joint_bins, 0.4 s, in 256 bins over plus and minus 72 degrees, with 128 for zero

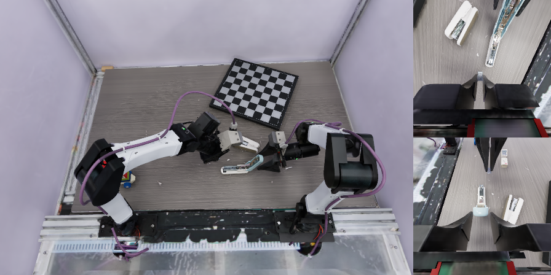R joints -4 92 41 -57 -71 -108, 203 -166 73, -3 95 -30, 100 3 -1, 44. L joints -51 95 64 -26 14 24, 224 -13 82, 13 -56 -82, -98 -21 -2, 11. Camera -176 -5 948, 48 3 -87, -1 -100 -4

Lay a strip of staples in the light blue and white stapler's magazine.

128 128 128 128 128 128 129 123 136 128 136 129 128 21
